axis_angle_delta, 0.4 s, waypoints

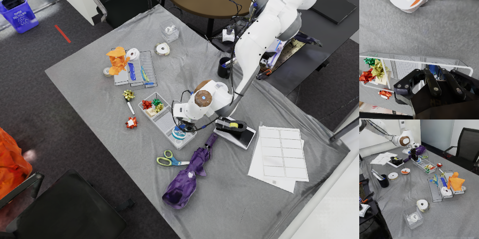R 750 58 39, 8 -23 -97, 3 97 -22, 22. Camera 1107 418 1129, -30 -33 -89, -74 67 0

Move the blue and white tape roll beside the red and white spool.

position: -0.6 2.0 7.5; rotation: 0.37 0.23 0.90 1.0; gripper: 0.0
